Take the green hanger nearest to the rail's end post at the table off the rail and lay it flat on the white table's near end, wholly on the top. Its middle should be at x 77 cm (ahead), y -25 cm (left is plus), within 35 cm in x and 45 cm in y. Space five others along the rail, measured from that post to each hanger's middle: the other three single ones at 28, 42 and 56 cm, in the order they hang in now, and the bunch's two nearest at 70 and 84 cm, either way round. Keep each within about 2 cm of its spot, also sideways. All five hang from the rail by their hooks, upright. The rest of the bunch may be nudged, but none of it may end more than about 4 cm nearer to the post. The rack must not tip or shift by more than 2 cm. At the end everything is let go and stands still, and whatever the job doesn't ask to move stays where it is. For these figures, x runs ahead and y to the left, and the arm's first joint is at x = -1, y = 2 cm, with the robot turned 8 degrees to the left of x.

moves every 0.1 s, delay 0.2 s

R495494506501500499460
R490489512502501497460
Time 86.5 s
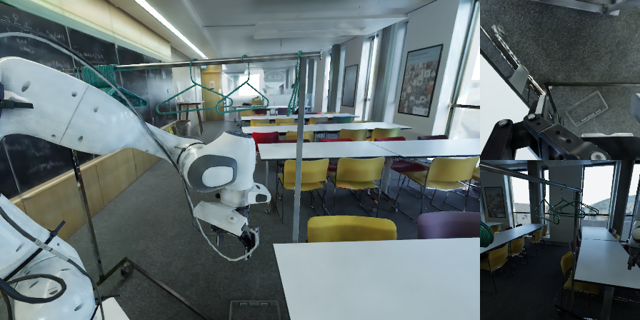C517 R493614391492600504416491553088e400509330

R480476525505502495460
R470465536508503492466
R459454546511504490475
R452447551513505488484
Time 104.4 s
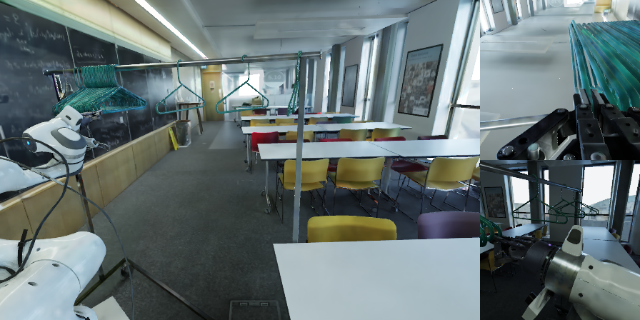C517 R338520528518480596402498518008e331564364

R498498505499500498492
R499498504
R499498503
R499499502
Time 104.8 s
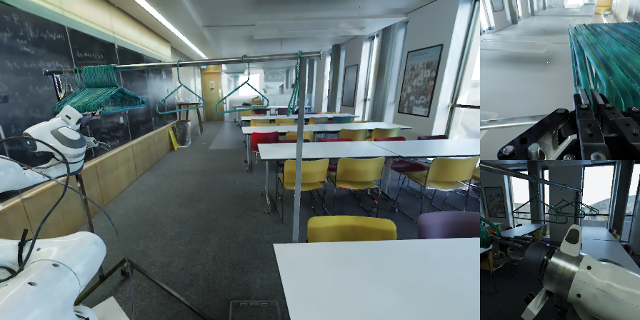C517 R337520529518480596402500519008e332563365

hold
R503499499
R507498497
R510498497
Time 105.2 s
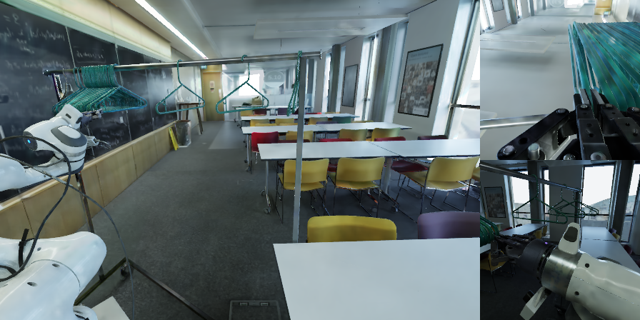C517 R337519529518480596402501519008e332563365

R511498496
R510499496
R507501495
R504502495
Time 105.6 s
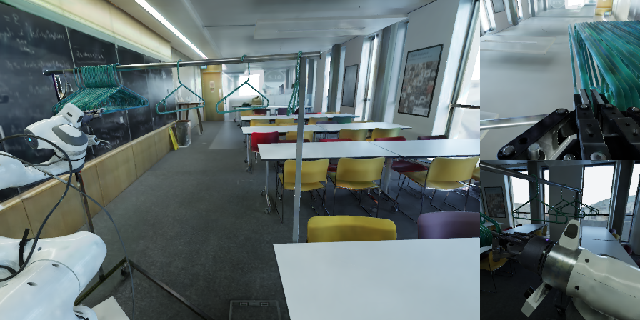C517 R339518529519481596402500519008e332561365

R503503495
R503503495
R503503495
R502503495
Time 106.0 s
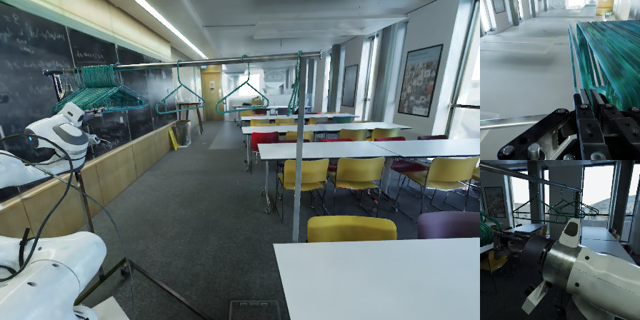C517 R340518529519481596402500519008e333561365

R500502496
R498502496
R498501498
hold
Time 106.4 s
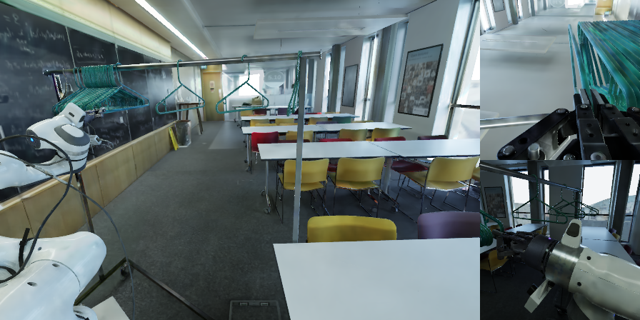C517 R341518528518480596402500519008e333561365

hold
hold
hold
R509499499
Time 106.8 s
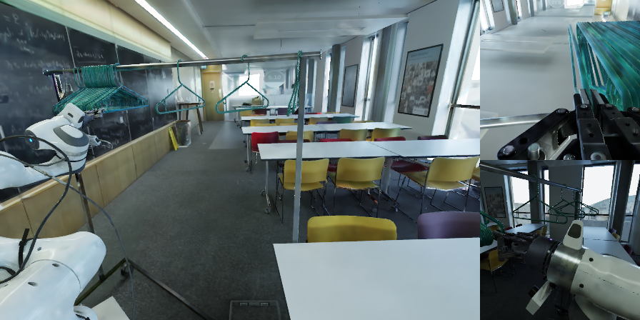C517 R340518528518480596402501519008e332561364

R517500497501501501492
R534500492501503502492
R546500488500505502492
R560499481501506502492
R569498476501508503492
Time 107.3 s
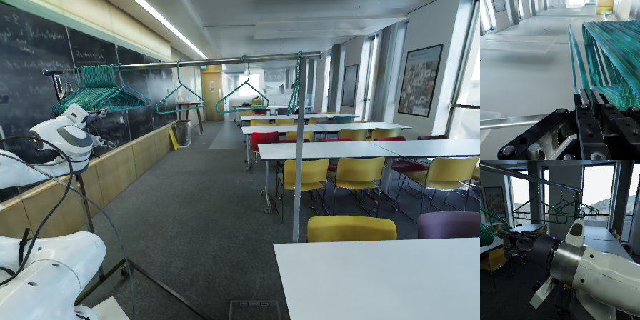C517 R346519527519480596402500520008e333559364

R573498474501508503492
R572498473501508503492
R562498475501507503492
R552498478501506503492
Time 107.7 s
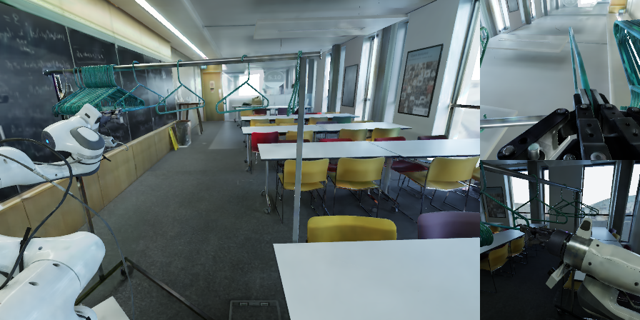C517 R363519523525480595403498525008e334556362

R535500483501504502492
R523501487501503501492
R511500491
R505497493
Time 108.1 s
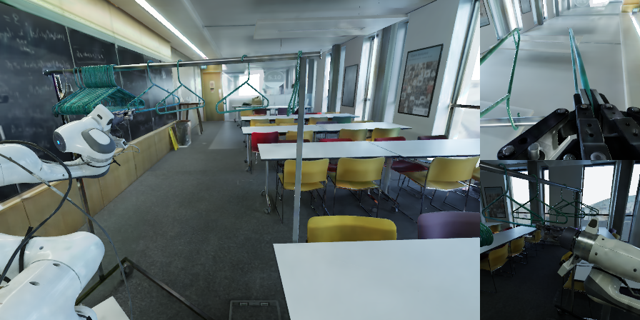C517 R381520518532481593405495531008e335552361

R502495495
R502494496
R502494496
R502494496
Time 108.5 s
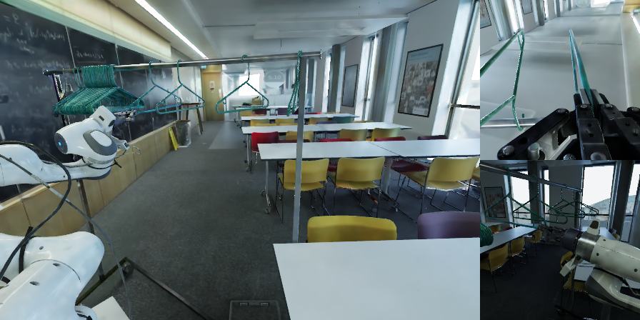C517 R383521517532481593405495532008e335552360

R502494496
R501495497
R501497498
hold
hold
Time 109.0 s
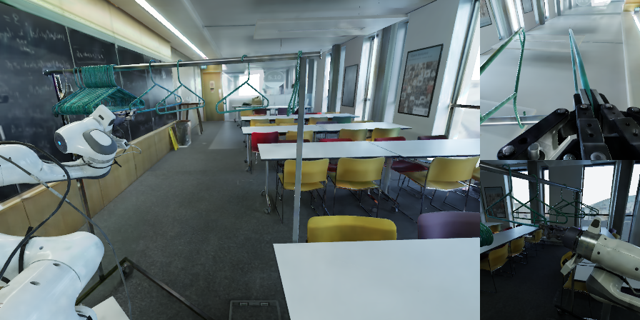C517 R383520516532480593405495532008e335552360

hold
R504502498
R508504497
R509507497
R507508497
R503506498
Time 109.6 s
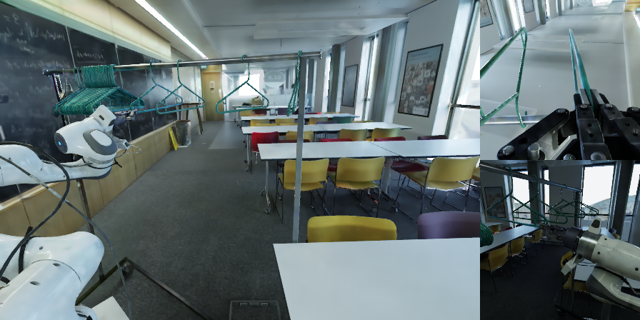C517 R384520516533480592406495533008e335552360

R500504499
R498503500
R498502500
R498502500
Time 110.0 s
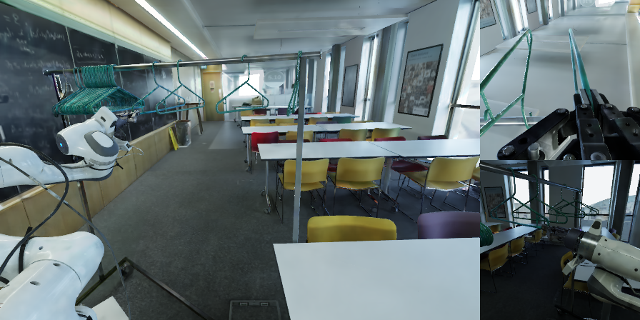C517 R386522515534481592406495534008e335553360

R498502500
R498502501
R498502501
R499501501
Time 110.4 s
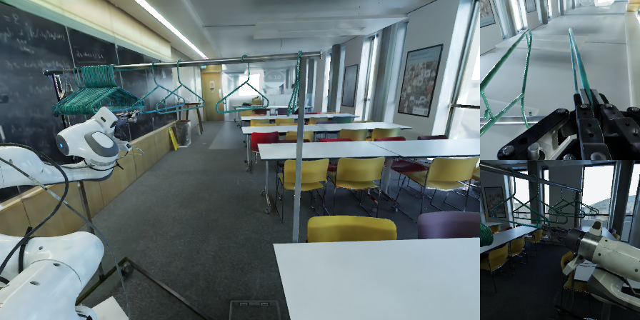C517 R386522515534480592406495534008e335553360

hold
hold
hold
R500500500500500500522
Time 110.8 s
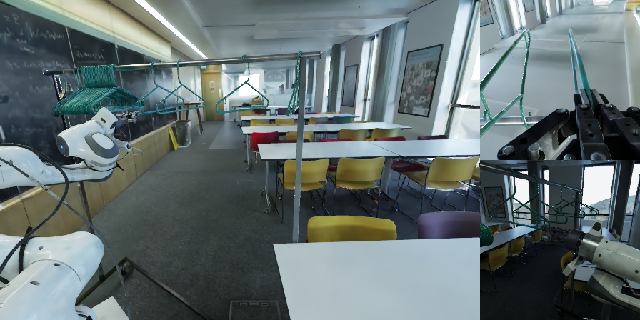C517 R386522515533480592406495533008e335553360

R500500499500500500522
R499500497500500500521
R499501495500500500513
R496503487
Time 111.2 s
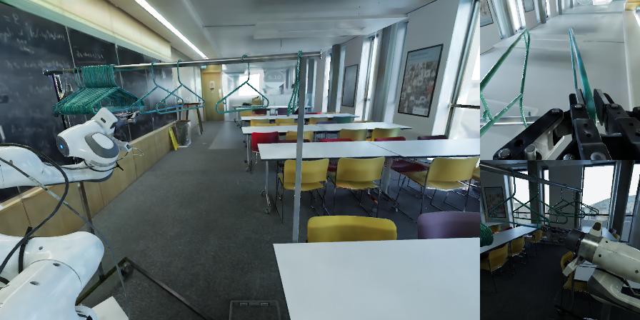C517 R386522515533480592406495533021e335553360

R493505479
R486508465
R482509453
R471510459499500499500
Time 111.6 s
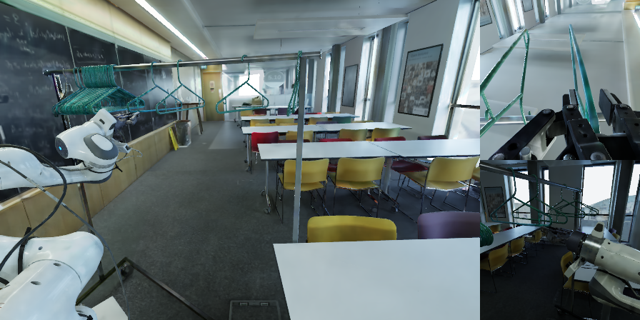C517 R384523512532479592405494532030e334554357

R463512468499499498500
R456511493499499497500
R453509513499499497500
R445509530500498497500
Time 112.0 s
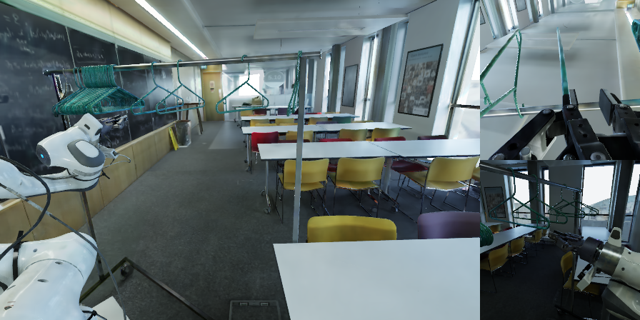C517 R374525502528479593404494528030e331557347

R436508542500496497500
R432507548501495497500
R430506550501495497500
R439504548501496497500
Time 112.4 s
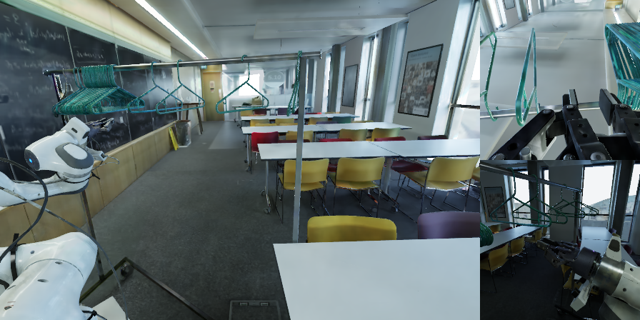C517 R356528507522477595403497522030e328565348

R446502545501497498500
R461499537
R472496530
R483494519
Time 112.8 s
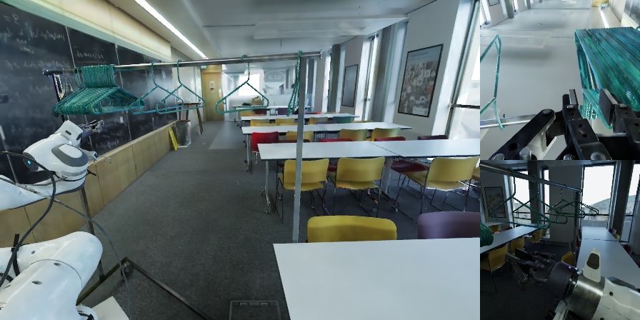C517 R339531520516476596401500516030e327573357

R490493511
R495492506
R497492503
R498492502
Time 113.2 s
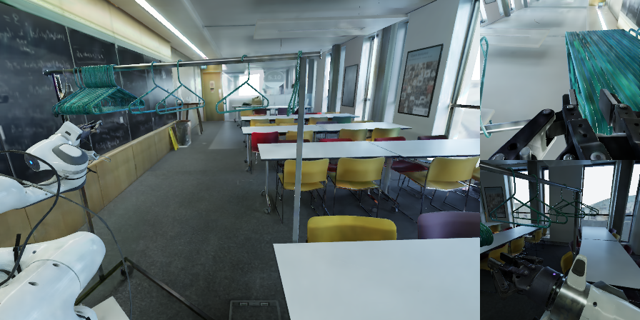C517 R334532525515475596401500515030e328576363

R498492501
R499493501
R500495501
R501498501
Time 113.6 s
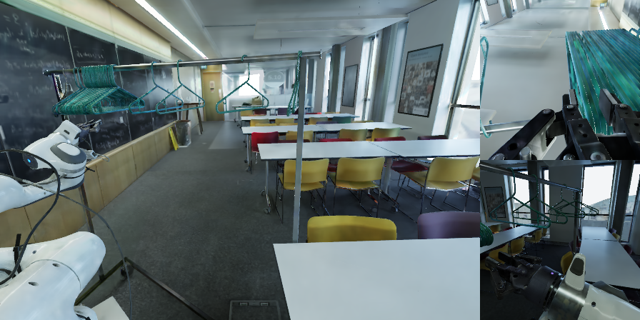C517 R333531526516476596401500516030e328576363

hold
hold
hold
hold
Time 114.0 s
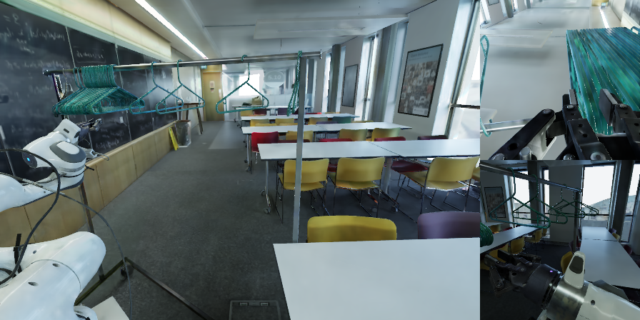C517 R333530526517475595401499517030e328576364

hold
R501497503
R503494507
R504492510
R504490512
R502488510
R501487507
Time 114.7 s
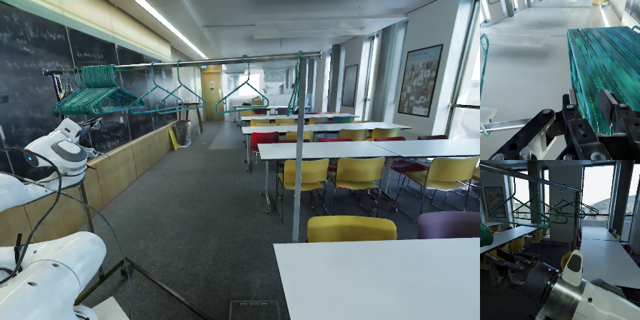C517 R334529527517475595402500517030e328576365

R499486504
R499486503
R499485502
R500484502
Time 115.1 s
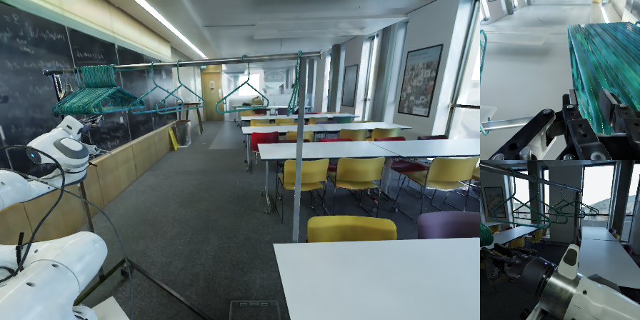C517 R334526529517474595401499517030e329575367

R503486502
R506488501
R505493502498499499469
R503496502498499499469
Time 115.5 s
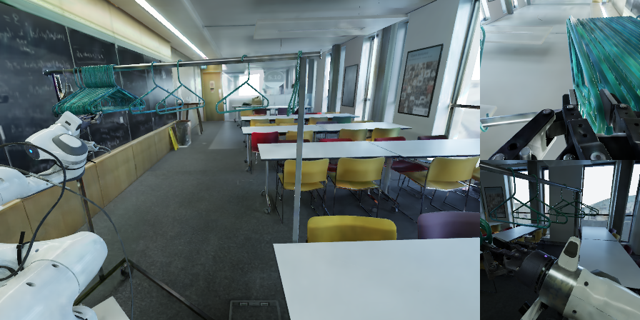C517 R334522529517474595401499517030e330572367

R501498502498499499472
R500499502498499499482
R499500502498499499491
R499500502498499499492
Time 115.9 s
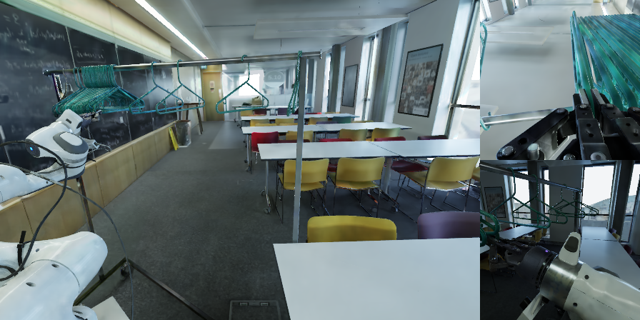C517 R336520529517474595402499518008e330570367

R499500502498499499492
R499500501499498500492
hold
R498502500
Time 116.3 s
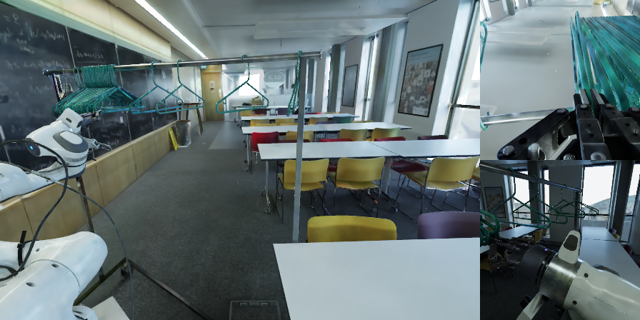C517 R336520529517475595402500518008e331569367

R498502499
R498502499
R503500498
R508498496
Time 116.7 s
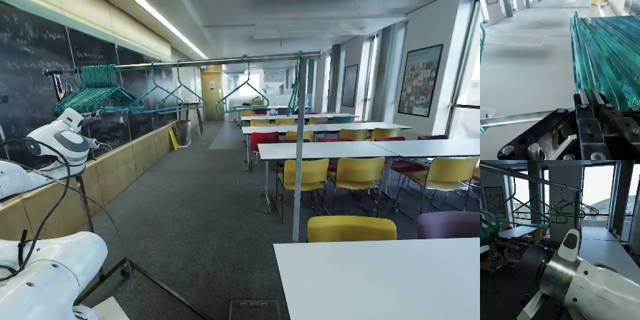C517 R336520530516476596401499516008e331568367

R511497496
R513496495
R511497495
R508498495
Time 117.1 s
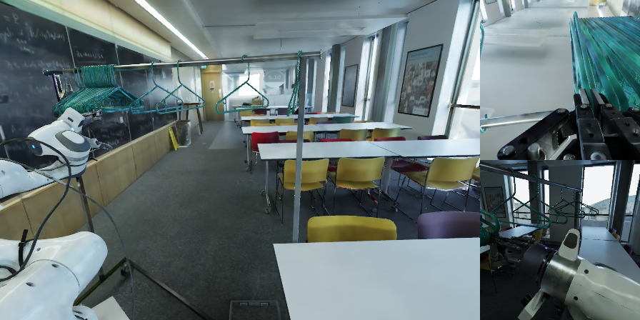C517 R336520530515475596401500516008e331567367

R505499495
R504500495
R503500496
R503500497
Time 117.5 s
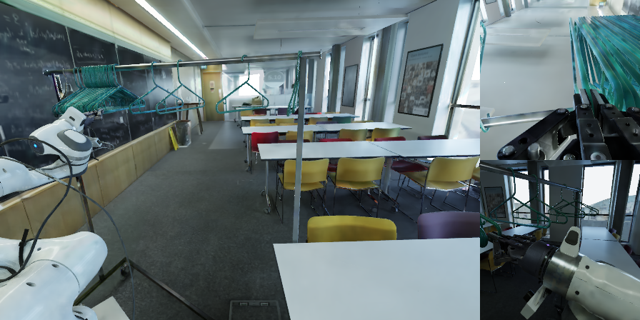C517 R338519529515475596401500516008e332565367

R502499498
R501498499
R501498499
R500497500
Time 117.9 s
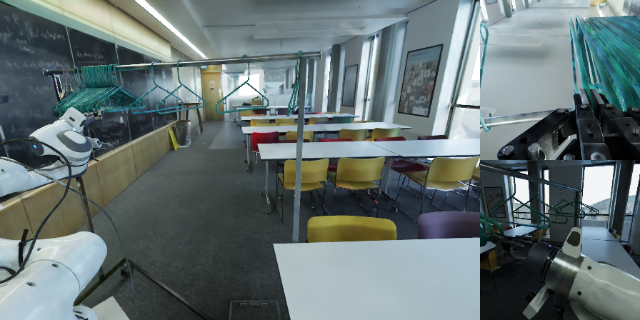C517 R339520528515476596401500516008e331565366

R500497500
R500498500
hold
hold
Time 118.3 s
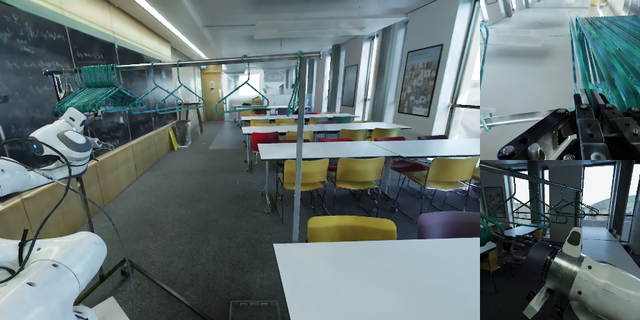C517 R339519528515476596401500516008e331565366

hold
hold
hold
hold
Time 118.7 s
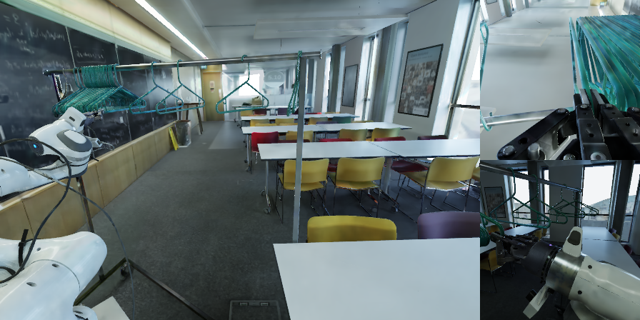C517 R339519528516475596401500516008e331565366

hold
hold
hold
hold
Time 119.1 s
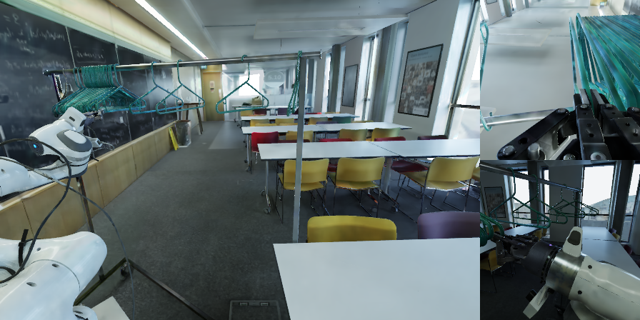C517 R339519528516475596401500516008e331565366

hold
hold
hold
hold
